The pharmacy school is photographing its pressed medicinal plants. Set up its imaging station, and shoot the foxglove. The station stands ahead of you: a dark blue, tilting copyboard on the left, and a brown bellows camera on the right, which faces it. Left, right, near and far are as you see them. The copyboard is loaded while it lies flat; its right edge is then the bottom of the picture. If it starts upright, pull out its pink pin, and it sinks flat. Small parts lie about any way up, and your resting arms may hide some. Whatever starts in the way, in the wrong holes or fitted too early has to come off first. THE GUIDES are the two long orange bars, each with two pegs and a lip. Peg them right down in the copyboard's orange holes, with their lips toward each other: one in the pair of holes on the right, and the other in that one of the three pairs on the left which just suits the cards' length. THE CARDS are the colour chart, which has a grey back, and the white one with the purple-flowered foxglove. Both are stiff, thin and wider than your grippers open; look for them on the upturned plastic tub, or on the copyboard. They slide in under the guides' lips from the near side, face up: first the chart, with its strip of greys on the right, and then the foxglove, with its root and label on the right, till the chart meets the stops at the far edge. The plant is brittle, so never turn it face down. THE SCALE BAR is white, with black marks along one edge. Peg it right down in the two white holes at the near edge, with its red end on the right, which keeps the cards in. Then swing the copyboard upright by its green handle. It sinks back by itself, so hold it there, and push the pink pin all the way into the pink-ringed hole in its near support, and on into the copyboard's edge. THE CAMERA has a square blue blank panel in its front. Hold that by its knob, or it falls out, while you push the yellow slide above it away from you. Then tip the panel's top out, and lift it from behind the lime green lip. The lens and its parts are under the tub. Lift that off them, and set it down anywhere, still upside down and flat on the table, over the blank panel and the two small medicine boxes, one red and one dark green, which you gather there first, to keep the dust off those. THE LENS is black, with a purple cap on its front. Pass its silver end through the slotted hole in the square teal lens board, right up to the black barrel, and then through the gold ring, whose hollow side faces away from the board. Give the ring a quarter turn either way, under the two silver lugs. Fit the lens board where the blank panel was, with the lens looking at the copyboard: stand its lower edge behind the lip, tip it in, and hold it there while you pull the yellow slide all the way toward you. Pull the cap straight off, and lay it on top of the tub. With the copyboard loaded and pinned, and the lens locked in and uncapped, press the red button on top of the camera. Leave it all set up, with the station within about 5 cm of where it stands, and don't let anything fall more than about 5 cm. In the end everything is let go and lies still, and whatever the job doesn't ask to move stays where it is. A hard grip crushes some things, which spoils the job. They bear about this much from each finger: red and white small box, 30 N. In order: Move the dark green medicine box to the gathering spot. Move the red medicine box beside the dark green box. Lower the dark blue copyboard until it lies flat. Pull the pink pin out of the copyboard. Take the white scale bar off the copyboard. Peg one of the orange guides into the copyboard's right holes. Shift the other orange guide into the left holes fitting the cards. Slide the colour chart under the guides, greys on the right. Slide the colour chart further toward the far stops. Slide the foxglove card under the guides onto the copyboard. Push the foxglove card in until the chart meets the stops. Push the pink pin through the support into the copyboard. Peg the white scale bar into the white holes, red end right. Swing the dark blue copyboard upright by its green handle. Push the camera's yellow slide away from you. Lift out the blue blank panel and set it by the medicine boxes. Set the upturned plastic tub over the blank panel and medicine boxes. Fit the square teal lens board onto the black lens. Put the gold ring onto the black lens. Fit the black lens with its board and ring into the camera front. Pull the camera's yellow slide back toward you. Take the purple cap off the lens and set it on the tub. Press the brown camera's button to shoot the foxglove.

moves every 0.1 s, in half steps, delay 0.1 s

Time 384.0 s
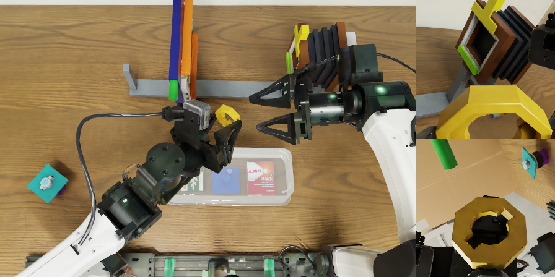C571 R524648312404529506525590466073 L511649315563521575575457450049

R472528426505490497500 L480476547500490516490
R471530429507490496500 L474480545499490519490
R466542428511490494500 L463484549494488523490
R462550416512488493500 L456474558494486526490
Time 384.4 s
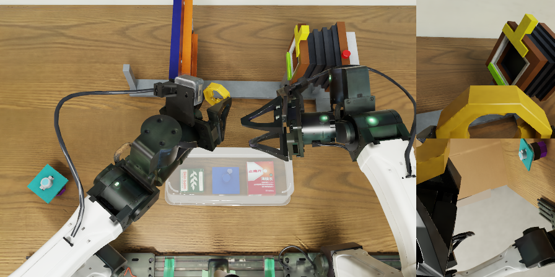C571 R519650303404527503526594479073 L505643323553528580583464457049

R461546423512490493500 L450466554494488526490
R461546435511490492500 L447468549494488526490
R460548442513492491500 L444468548493488524490
R461548453513492491500 L440470541490490524490
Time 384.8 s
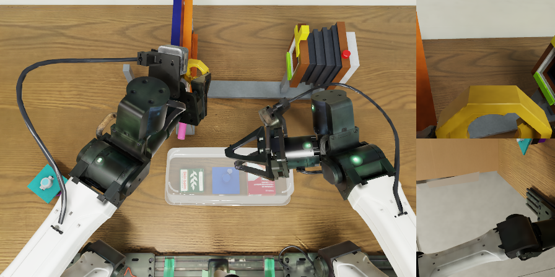C571 R512654292404527498527596496073 L495637331540539583591474468049

R462546459515492490500 L435474535488490524490
R463546465517492489500 L435472530488490524490
R462544468519492490500 L433478515484492522490
R462542471524492490500 L428484502483492518490
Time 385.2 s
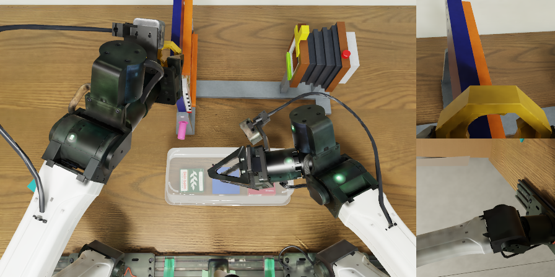C571 R504657285404529493528596510073 L482631336527550582596485477049

R464540474527492490500 L427488491482494517490
R463542477527492490500 L429492490482494517490
R462546480527492490500 L428500488479494516490
R462550480527492490500 L428508488477494517490
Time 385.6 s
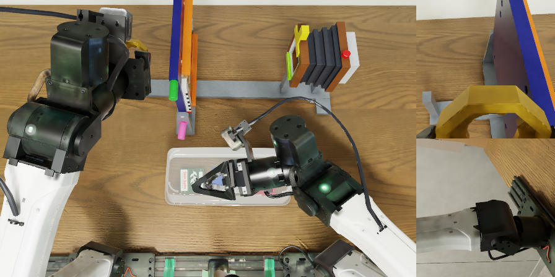C571 R497658281405530489526593527073 L467627333515561578599493486049

R463550481528492489500 L426514489476494515490
R463548481528492489500 L428518488475494513490
R463546481530492488500 L427522487475494513490
R460542485532492492500 L429528486477496512490
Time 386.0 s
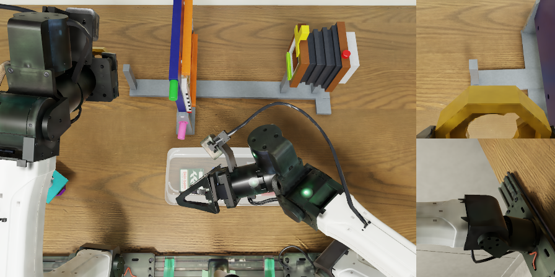C571 R490662278407533486525587542073 L453628329504572570600500494049

R460538489535492493500 L429534486476496510490
R460534492535492493500 L430540483473496510490
R457530496536490495500 L432546484473496510490
R454520499538490498500 L434552483472496508490
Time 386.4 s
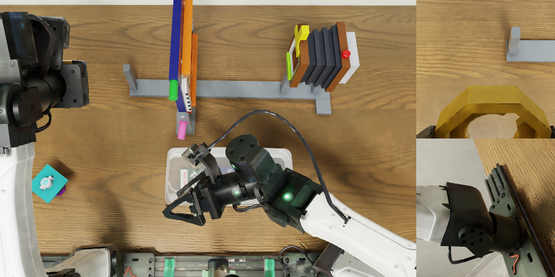C571 R483668275409538484523580556073 L439632325495580560600506500049

R453514500538488498500 L435554480474498507490
R451514501539488497500 L437564479472498506490
R450514504539488497500 L440574477471498504490
R450516504540488499500 L444586476467496502490
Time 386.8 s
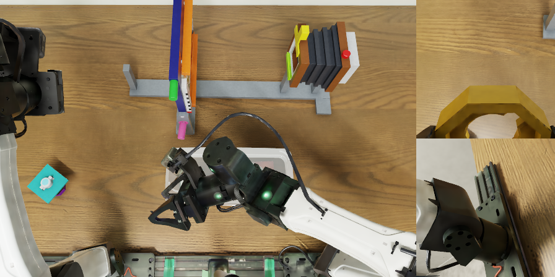C571 R476670274411542482519570569073 L427637322487585552599512504049

R448516509540488499500 L445590473466496500490
R448516512538488500500 L446592470468496499490
R447518515538488500500 L446592470469494501490
R447518519538488500500 L452590465470496498490
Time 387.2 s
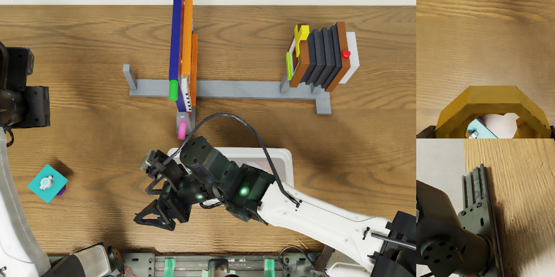C571 R467673276413545482513557581073 L418648317485591539599514507049

R446518522540486499500 L459590456470496495490
R445518525540486499500 L461590448472494494490
R444520532539486497500 L468588444476496493490
R446524538538486495500 L474582439477496492490
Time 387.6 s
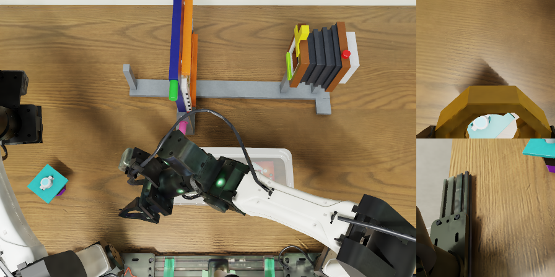C571 R458675280414547483505542591073 L411660311485595527599513509049

R444526544538486495500 L480578436477496492490
R445526545538486495500 L485572433479496491490
R444526548538486495500 L489572433481496490490
R444528548538486498500 L492572430483496489490
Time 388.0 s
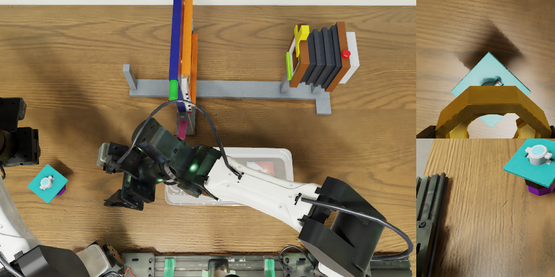C571 R448678287416551483497527596073 L406671301489598516599509511049

R442528549538486498500 L499572430484496486490
R448530548536488495500 L506568435485496485490
R456528544531490495500 L511562444486498487490
R463522540528492497500 L514552454489498488490
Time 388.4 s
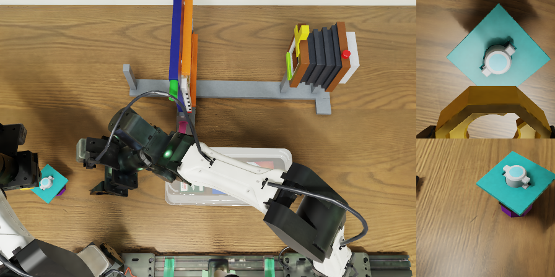C571 R438682294417554484488511599073 L404681290494600507599505515049

R478518530520496496500 L513538466493500490490
R483522518514500497500 L510534485496500493490
R482524509509502495500 L511532499499500494490
R480526506506502494500 L513534502496500493490
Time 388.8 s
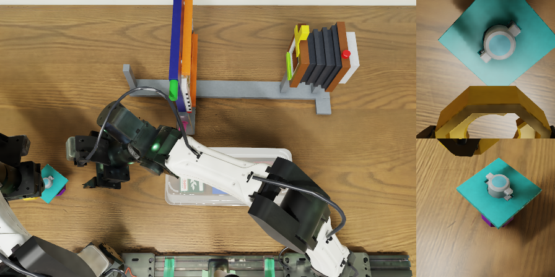C571 R434683297418555485483502599073 L404686287495600504599504515049

R479524502504502495500 L514534501495500491490
R480522497504502495500 L514536501495498491490
R482522496503502496500 L517538502494498489490
R483522493 L519538501494498489490
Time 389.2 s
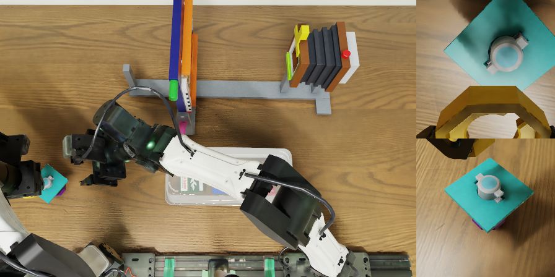C571 R431685299418555486484501599073 L403688288494600506599505515049

R482522492 L520538503493498488490
R484516491 L521532500493498488490
R486512491 L521528498494498489490
R489508492 L520524496495498491490
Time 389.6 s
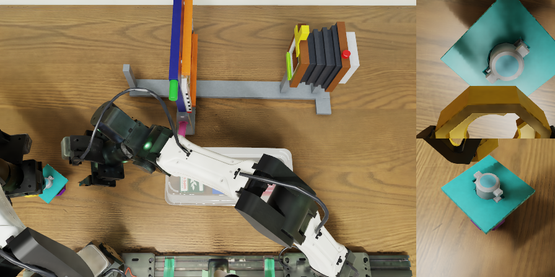C571 R430687299418556486483501599073 L403690289495600505599504514049

R491508491 L520524496495498491490
R491510491 L520522496495498491490
R491510491 L520522496495498491490
R492510493 L514518497495496491490
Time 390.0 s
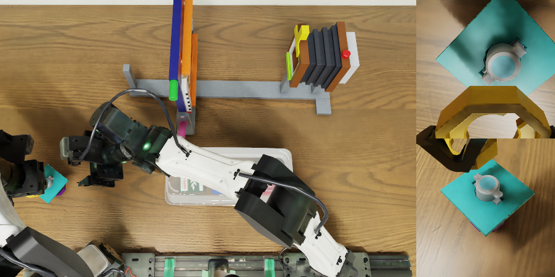C571 R429687299418556486483500599073 L404691289496600504599503514049

R496506497 L511512499497498495490
L506506499
L504502500
hold
